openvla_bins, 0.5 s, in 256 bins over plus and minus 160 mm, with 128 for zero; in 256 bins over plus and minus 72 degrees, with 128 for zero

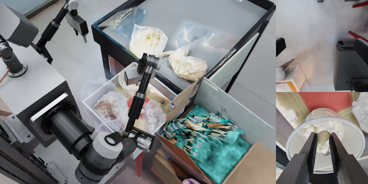R 1 -45 1350, -8 34 94, -94 28 -18, 14. L -354 -341 1555, 3 55 84, 69 60 -41, 82. Camera 1284, 0 -53 -85

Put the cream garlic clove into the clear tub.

121 123 149 128 128 128 30 128 128 128 128 128 128 252
